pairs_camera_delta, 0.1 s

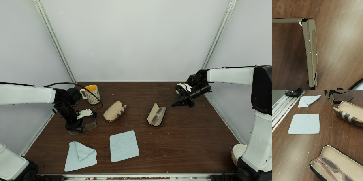R 198 76 574, -85 51 12, -26 -60 76, 0. L -305 210 596, 18 79 58, 40 48 -78, 35. Camera 580, 0 -77 -63

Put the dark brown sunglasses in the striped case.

R: position x=+0 y=+0 z=+0 grip=+1 | L: position x=+2 y=+4 z=+11 rotation rx=+1.4 ry=-0.8 rz=-0.6
